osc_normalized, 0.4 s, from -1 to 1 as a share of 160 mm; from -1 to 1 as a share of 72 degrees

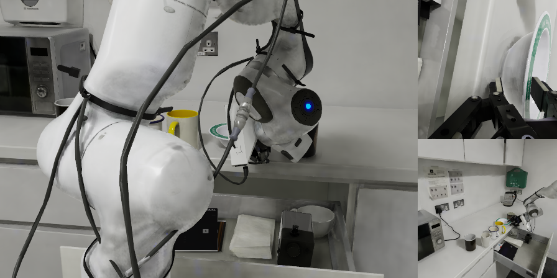R 666 -106 33, 79 38 -49, 45 19 87, 36. Camera -537 -186 435, 94 14 -31, 15 -99 0

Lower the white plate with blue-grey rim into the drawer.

[0.010, 0.002, -0.003, 0.002, -0.004, 0.001, 0.99]
